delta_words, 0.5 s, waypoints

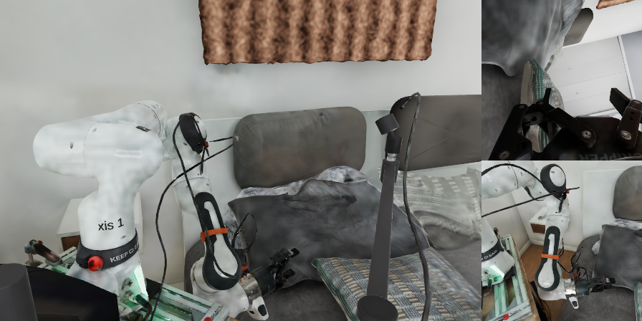R 169 642 904, 79 -7 61, 7 -98 -20, 88. Camera 830, 0 33 94, 100 0 0

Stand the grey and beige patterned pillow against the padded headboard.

R right 46 down 95 away 3 tipnear 9 cw 2 tipright 3 close 1
